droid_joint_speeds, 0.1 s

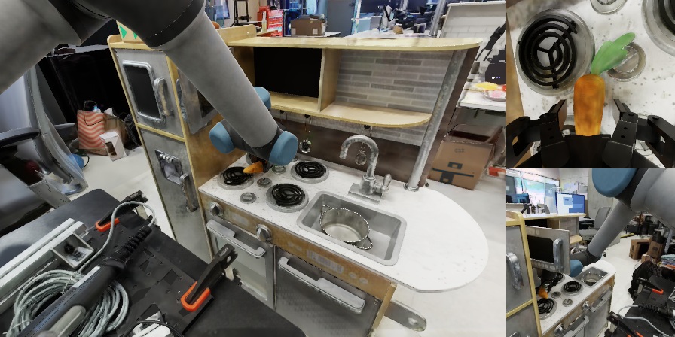R joints -184 -29 83 -160 -76 8, 773 140 105, 28 23 -93, -13 -95 -27, 54. Camera 195 -331 571, 63 55 -54, 63 -78 -5

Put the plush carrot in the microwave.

[0.00, 0.04, -0.04, 0.00, 0.00, 0.00, 0.36]
